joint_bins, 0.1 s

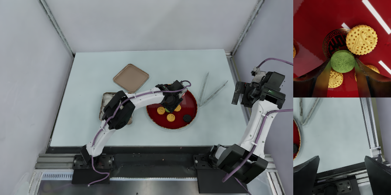R joints -33 65 69 -61 -10 -15, 225 -424 229, 55 -15 -82, -26 -97 0, 85. L joints -54 134 105 -38 -3 -8, 309 -101 22, 29 -28 -92, -71 -71 0, 42. Camera -175 0 967, 51 3 -86, 1 -100 -3

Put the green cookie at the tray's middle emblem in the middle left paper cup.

128 128 128 128 128 128 255 130 124 128 123 129 131 100
